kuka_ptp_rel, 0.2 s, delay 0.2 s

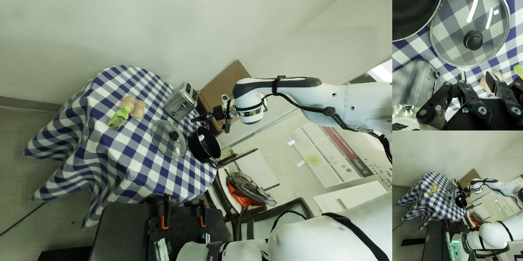R joints -15 11 12 -130 31 144 -74, 554 21 173, 12 35 -93, -72 67 16, 42. Camera 74 422 461, 64 -63 -45, -15 -67 73

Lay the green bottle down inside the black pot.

PTP_REL {A1 0.46, A2 0.06, A3 3.89, A4 -1.07, A5 7.57, A6 -1.01, A7 -10.94}
GRIP(42.0)
